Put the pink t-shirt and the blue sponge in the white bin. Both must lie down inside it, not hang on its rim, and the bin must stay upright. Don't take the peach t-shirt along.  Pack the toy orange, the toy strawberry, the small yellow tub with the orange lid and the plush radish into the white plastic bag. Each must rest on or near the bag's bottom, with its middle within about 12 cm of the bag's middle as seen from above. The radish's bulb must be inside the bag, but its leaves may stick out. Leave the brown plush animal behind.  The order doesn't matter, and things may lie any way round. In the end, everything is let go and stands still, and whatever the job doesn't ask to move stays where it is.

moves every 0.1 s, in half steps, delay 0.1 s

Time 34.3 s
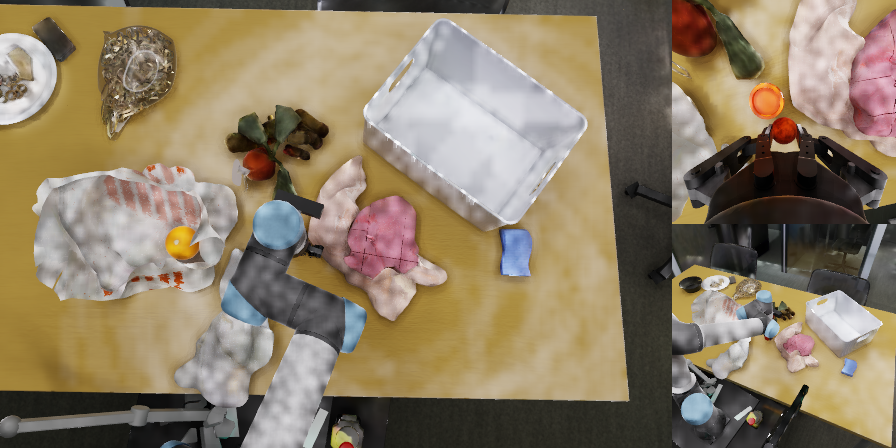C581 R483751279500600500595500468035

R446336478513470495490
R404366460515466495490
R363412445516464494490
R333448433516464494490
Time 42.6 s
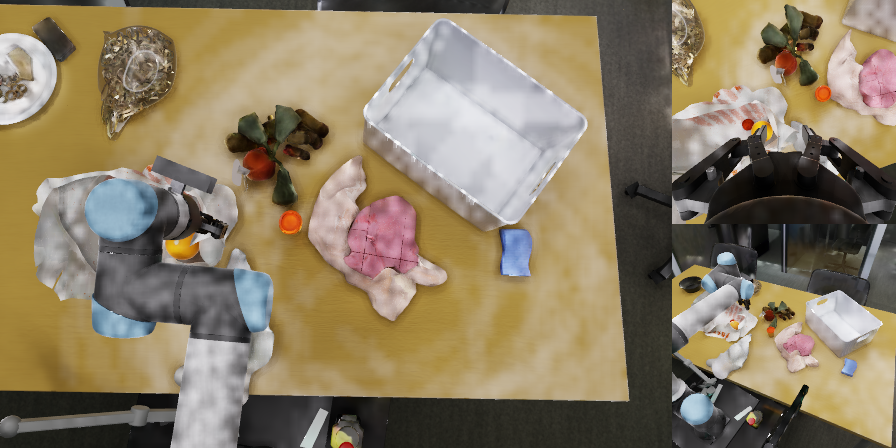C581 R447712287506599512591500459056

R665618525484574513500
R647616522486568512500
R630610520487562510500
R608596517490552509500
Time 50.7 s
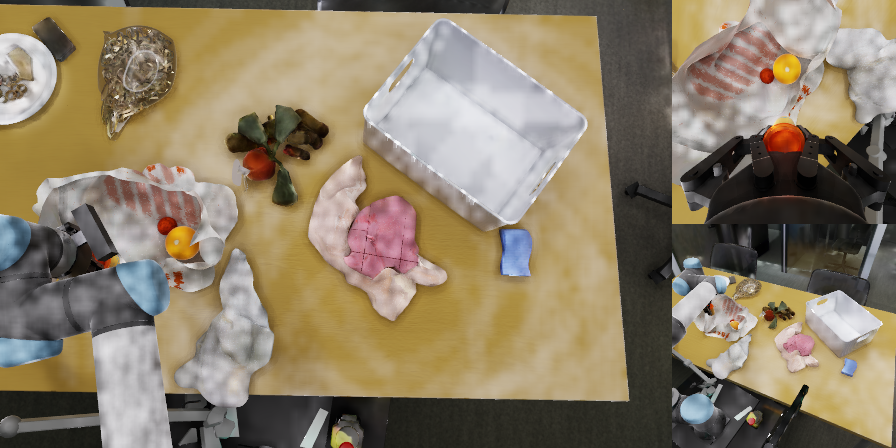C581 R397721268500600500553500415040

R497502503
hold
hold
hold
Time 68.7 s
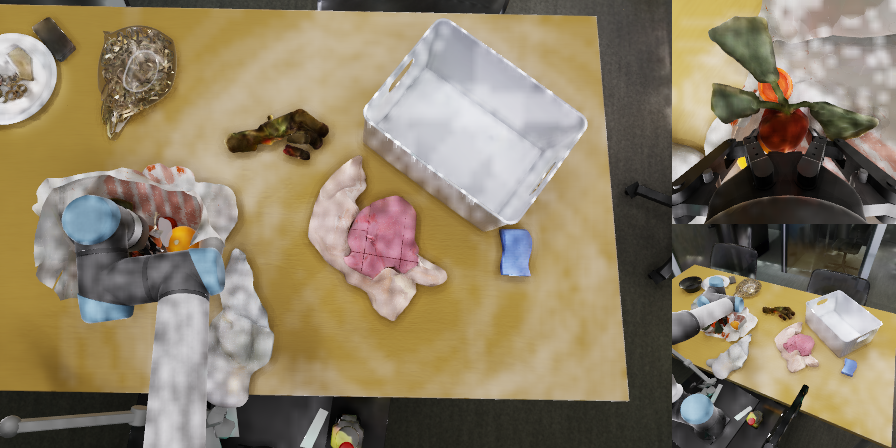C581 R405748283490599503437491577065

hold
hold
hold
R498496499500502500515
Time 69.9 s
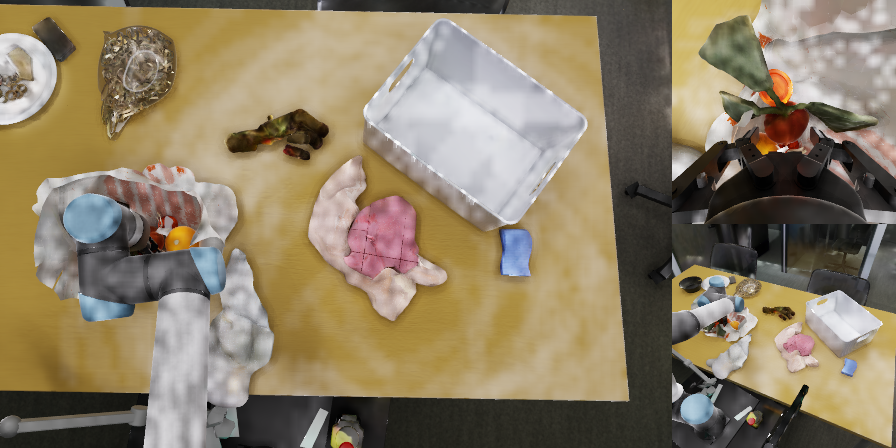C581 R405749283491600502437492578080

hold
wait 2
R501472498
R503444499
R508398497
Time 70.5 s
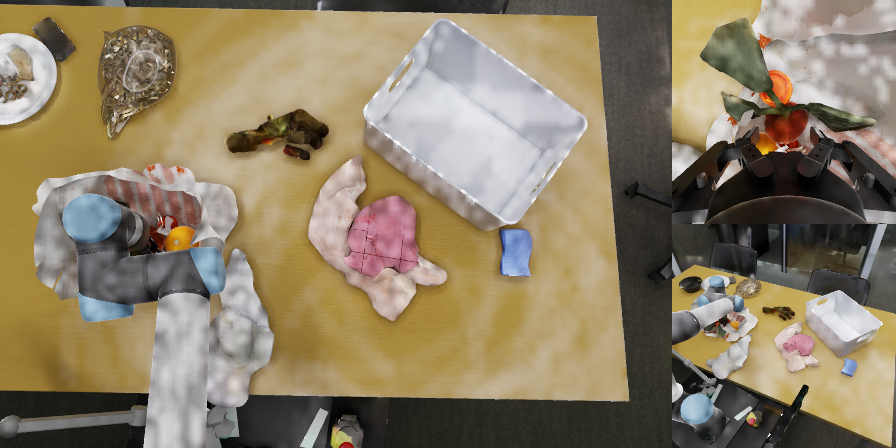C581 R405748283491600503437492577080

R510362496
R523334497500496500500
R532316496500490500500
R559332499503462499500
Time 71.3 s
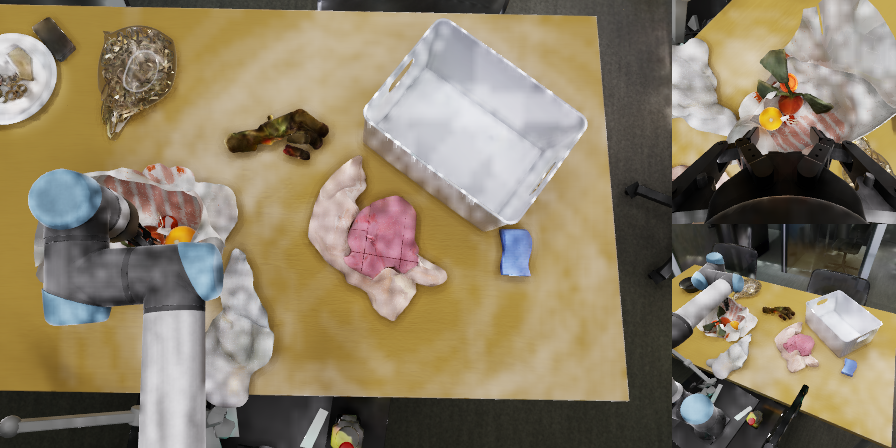C581 R413716283491600502425491565080

R655490513505382498500
R660504512504380500500
R661514513504380500500
R663518514504380500500
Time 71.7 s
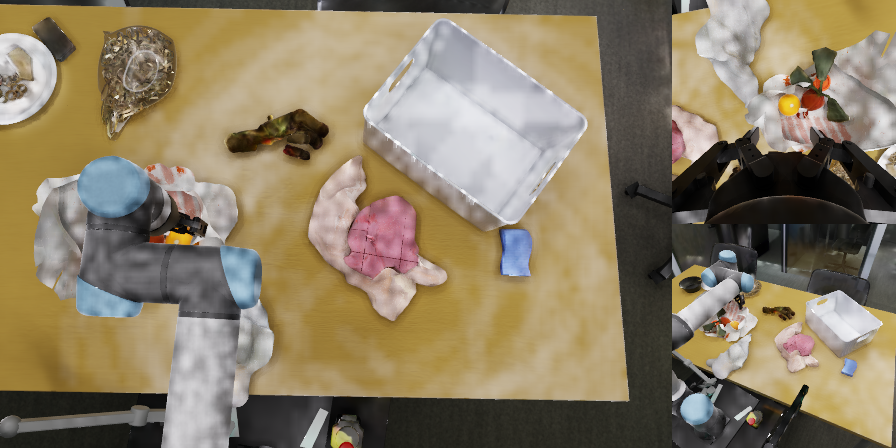C581 R433712284491600500402491517080

R664520512505378498500
R664524512505378498500
R664526512505378498500
R664528512503378499500
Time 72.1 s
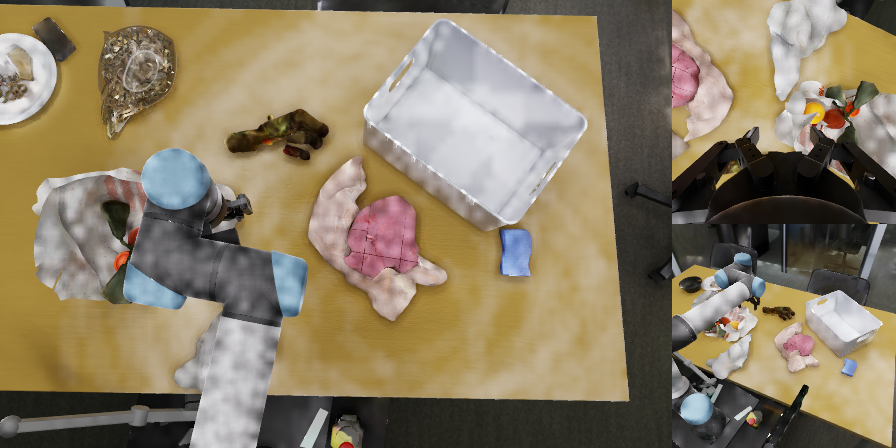C581 R450713286492600499404492473080

R664530512503380499500
R665530515503380499500
R665528515504380500500
R665528515505378498500
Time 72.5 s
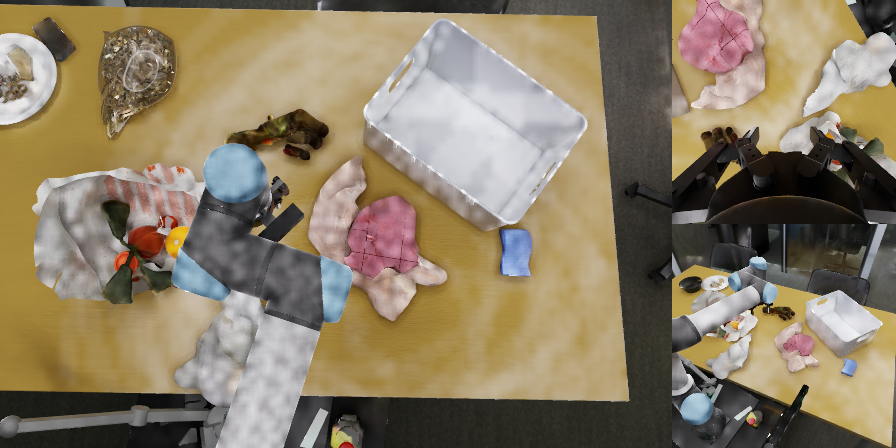C581 R472716287495600497434494425080

R664528517505378498500
R664528517505378498500
R664526517505378498500
R666526517505380498500
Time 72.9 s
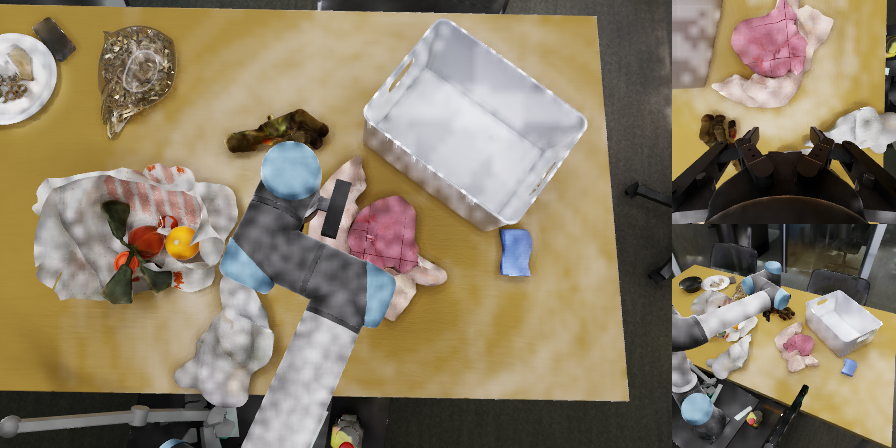C581 R489718289497600497473496404080

R667526515505380498500
R661526515505384498500
R654526515503388497500
R638524512503400499500
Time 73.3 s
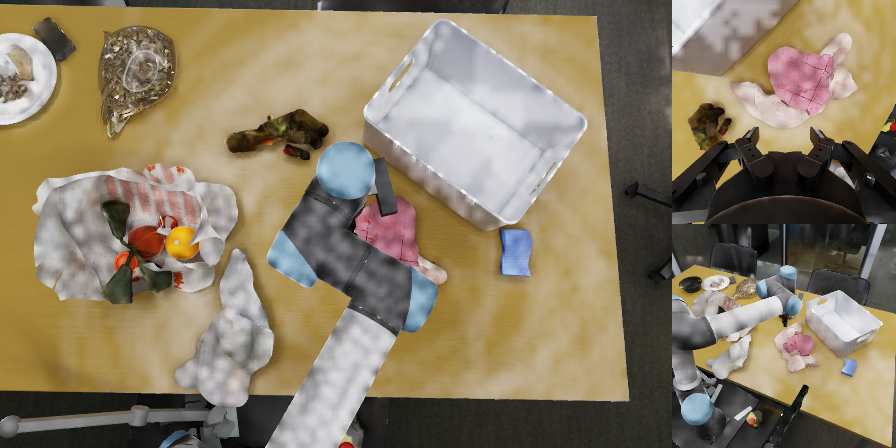C581 R510721291499600499529499404080

R621522511503412499500
R588518508503438499500
R558514507500460500500
R533512503500478500500
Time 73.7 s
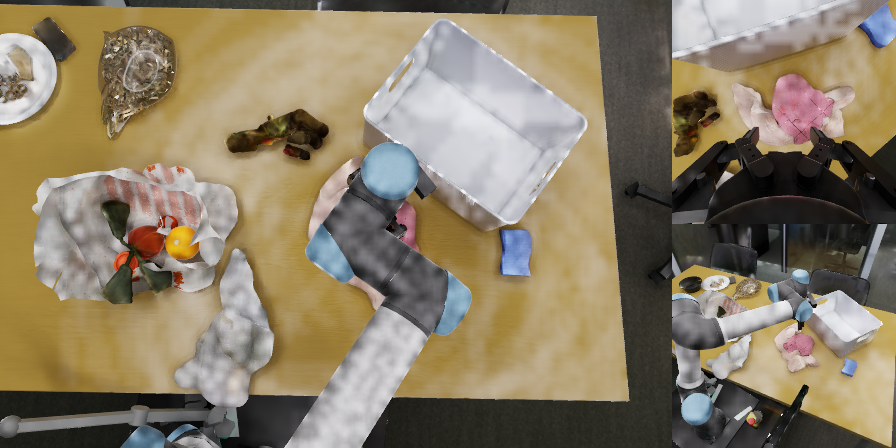C581 R524722292500600500562500421080

R518510503500490500500
R510508502
R506508502
R504506502
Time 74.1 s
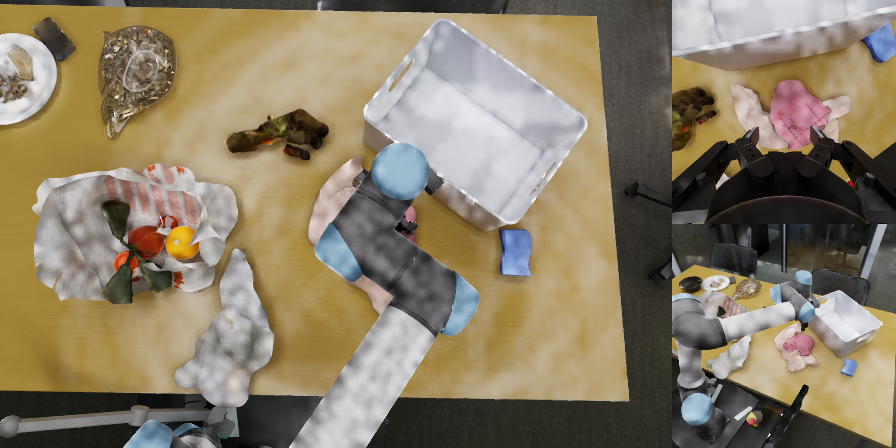C581 R527723292500600500567500426080

R502506501
hold
hold
hold
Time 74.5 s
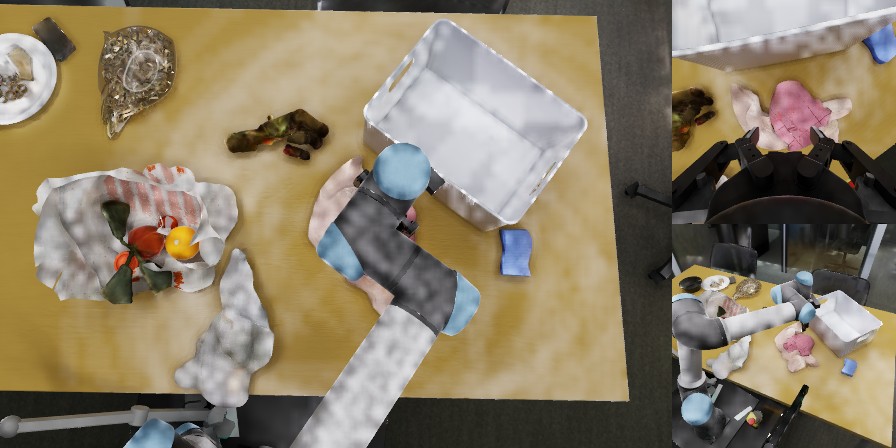C581 R528724293500600500567500426080

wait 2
R500526496500500500462
R502552494500500500462
R502570494500500500462
R502580494
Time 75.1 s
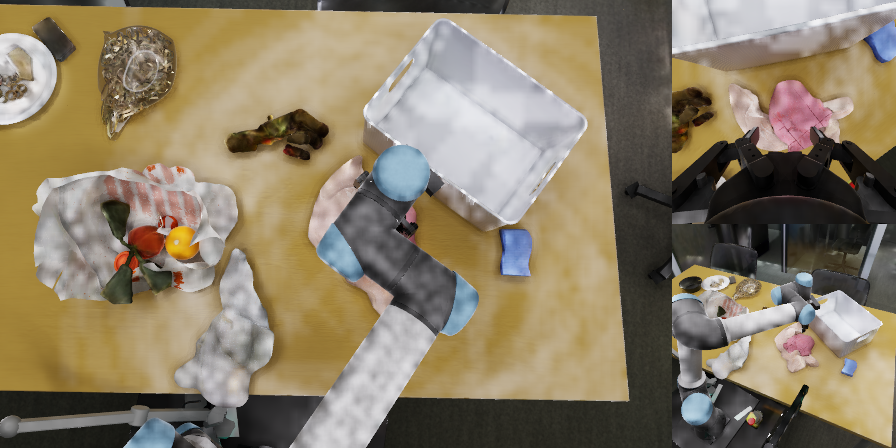C581 R528726292500600500567500426073

R502578494500500500475
R502574496500500500490
R501566498
R501560498
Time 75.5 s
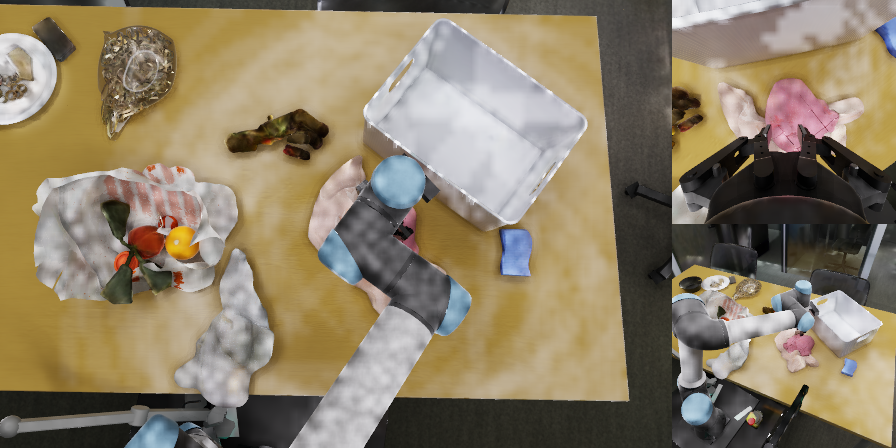C581 R528735292500600500567500425042

R501554498
R500550500
R500544500
R500542500
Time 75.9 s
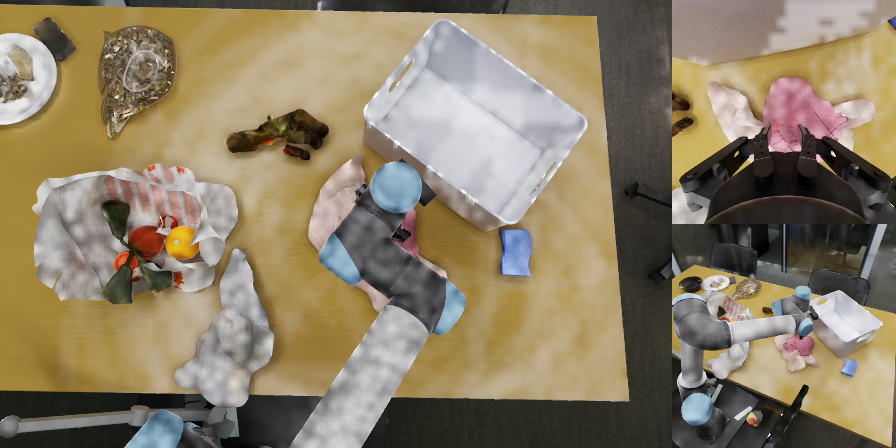C581 R528742292500600500567500425042

R500530500
R500520500
R500512500
R500506500
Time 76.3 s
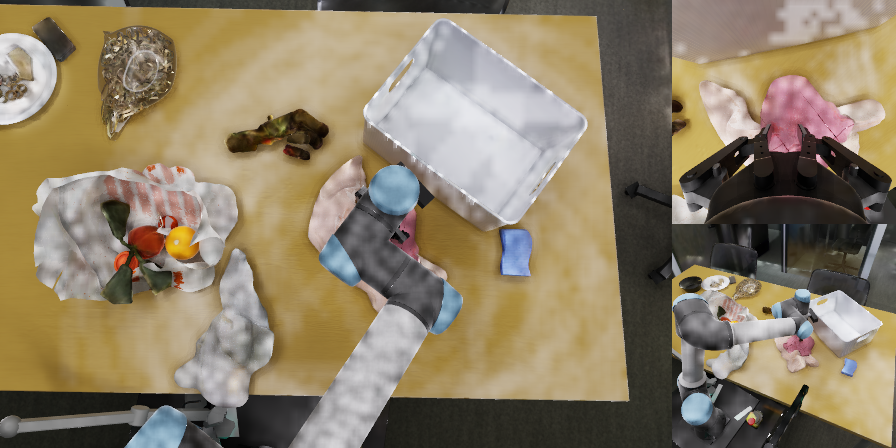C581 R528746292500600500567500425042

hold
hold
hold
hold
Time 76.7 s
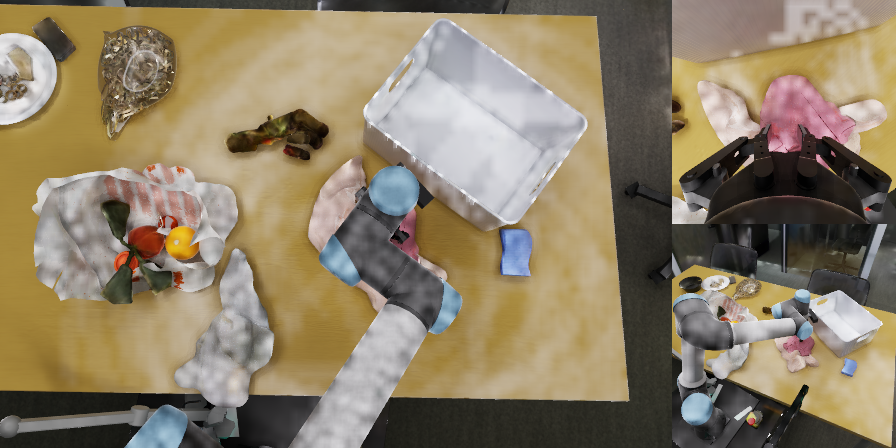C581 R528747292500600500567500425042

hold
hold
hold
hold
R500500500500500500460
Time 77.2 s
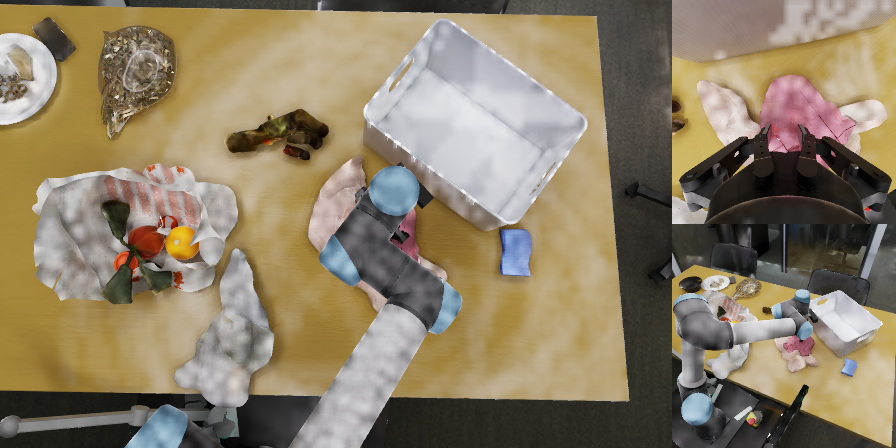C581 R528747292500600500567500425042

R500500500500500500460
R500500500500500500460
hold
R500500500500500500472
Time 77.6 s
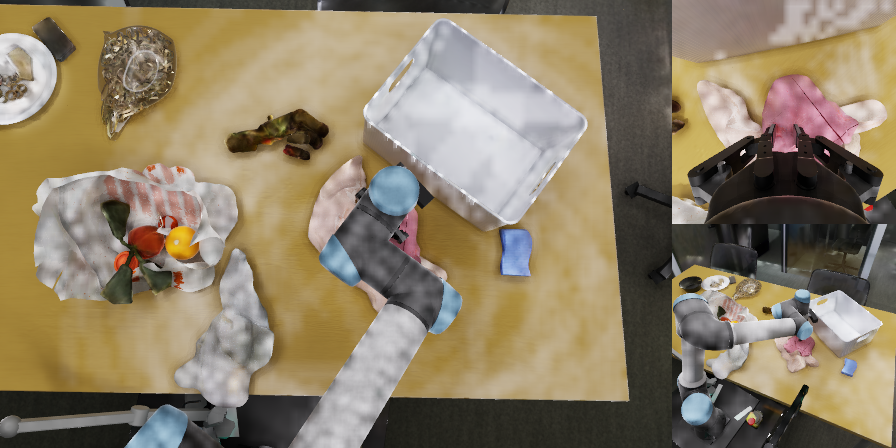C581 R528747292500600500567500425029

R500500500500500500486
R500500500500500500491
R500500500500500500491
R500500500500500500491
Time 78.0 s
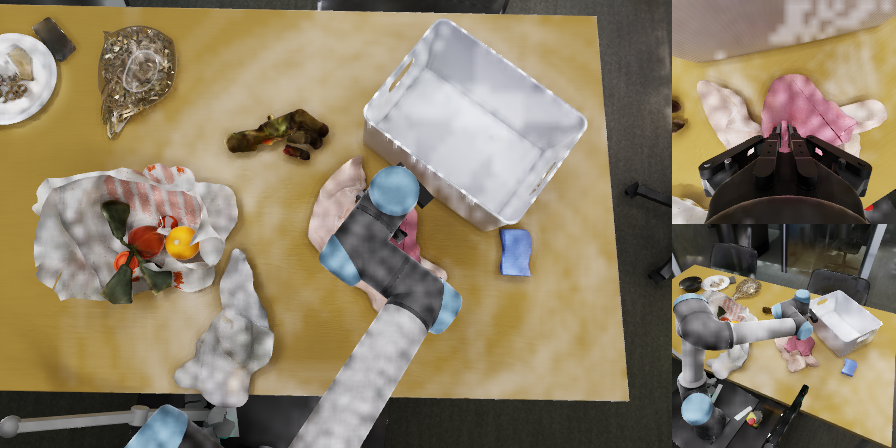C581 R528747292500600500567500425010

hold
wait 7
R502476501
R502454501
R502414501
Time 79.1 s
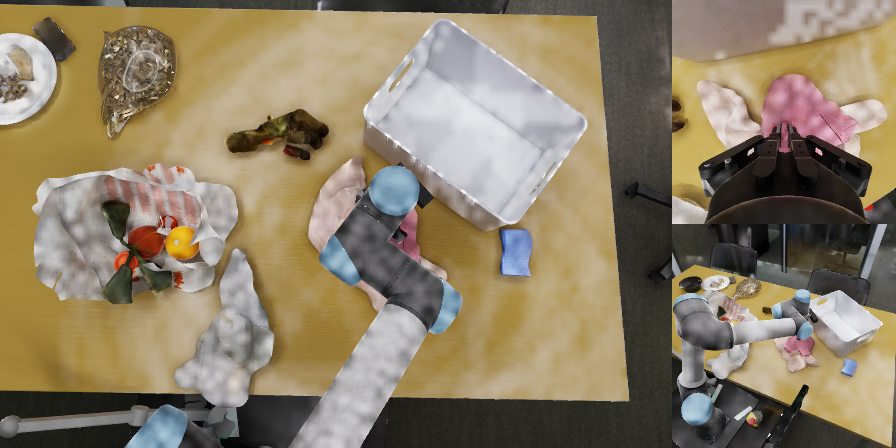C581 R528746292500600500567500425010

R503378503
R503336503503492497491
R505306504508482492491
R505286504512472488491
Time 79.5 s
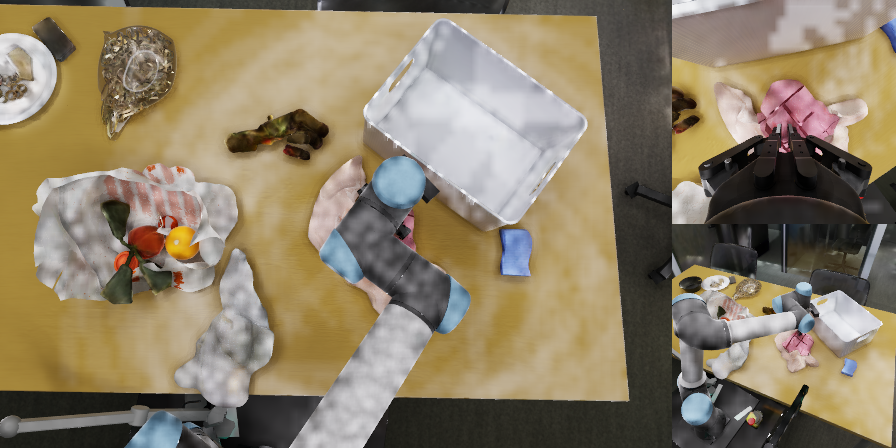C581 R528734292500600500567500426010

R505274504513464484491
R514276523516460483491
R524280542517456481491
R549322585517454481491
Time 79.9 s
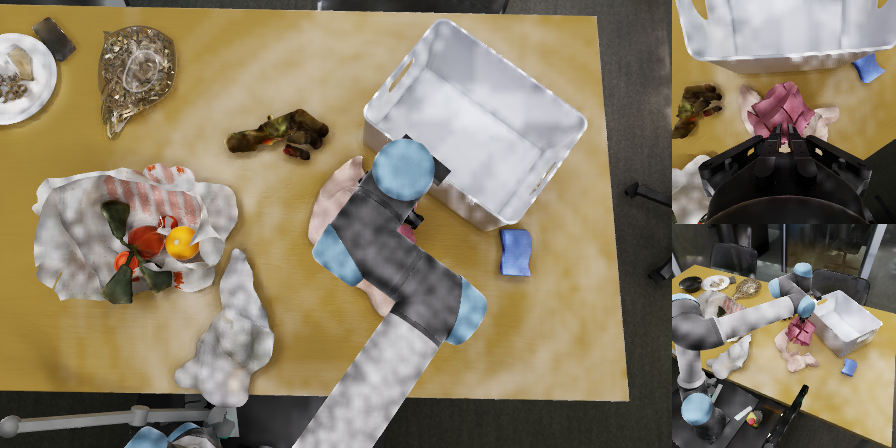C581 R529713293504600504575500434010

R570364622517454479491
R589414654517454481491
R603452675517454481491
R609474686517452481491
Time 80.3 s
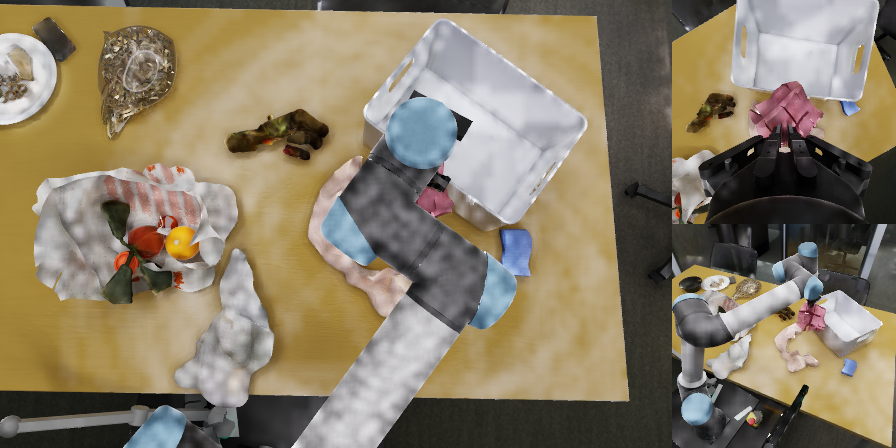C581 R538692306511598514587497451010

R610488693517452481491
R607516690517452481491
R603540684517452481491
R580592650513464484491
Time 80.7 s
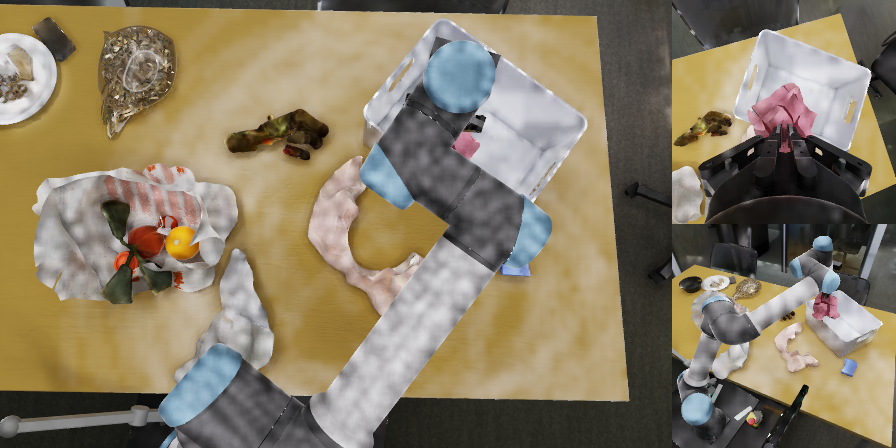C581 R550689326515597522594493466010

R559636618509474489491
R540666586505486493491
R526680563503492497491
R511668546
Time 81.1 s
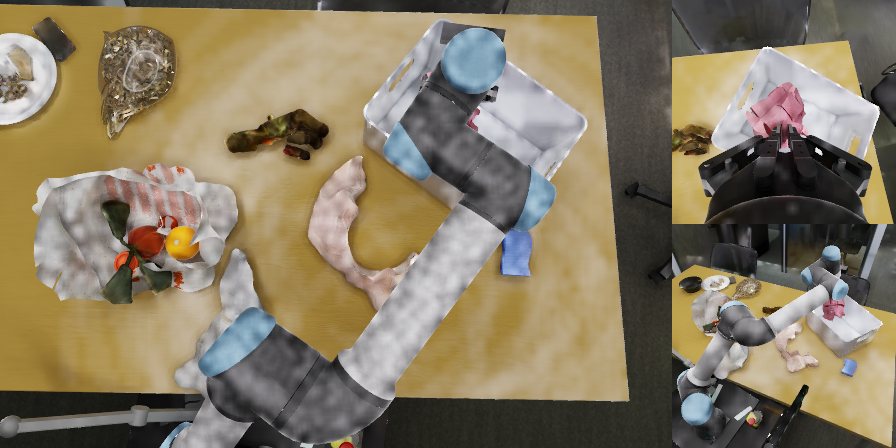C581 R560704344517594529597489480010

R502650536
R495626528
R490604524
R485588520
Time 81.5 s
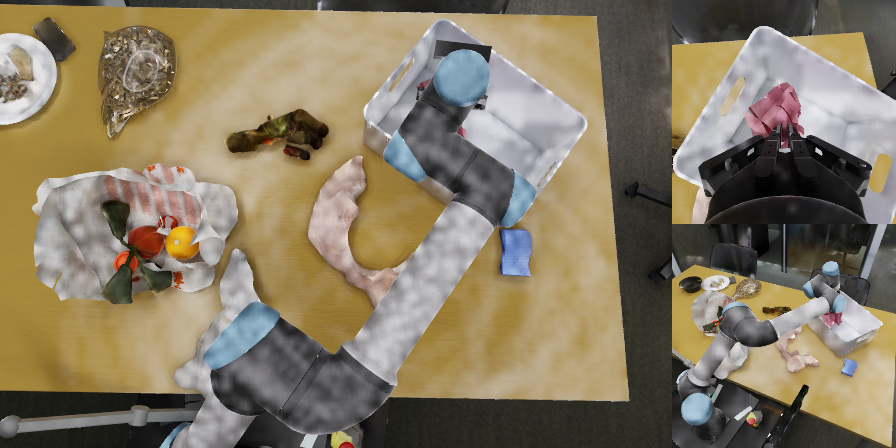C581 R562722349517594529597488481010

R484576517
R483566515
R483560515
R486544512
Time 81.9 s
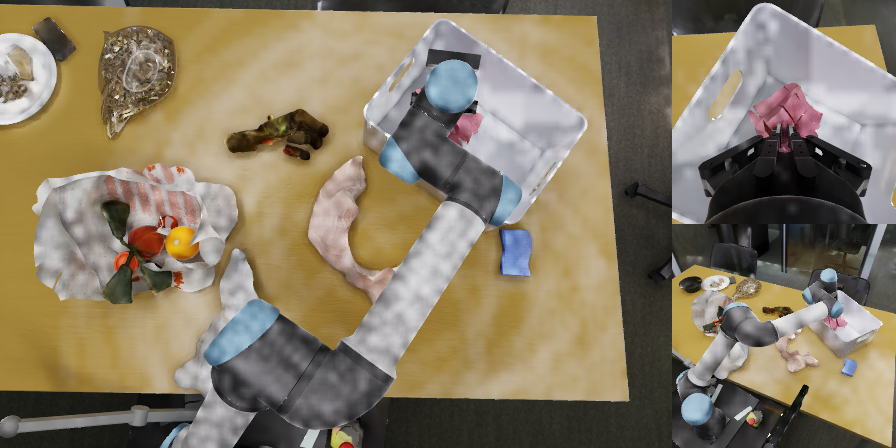C581 R560731351517594530597489481010

R490530509
R493518506
R494510504
R497506503
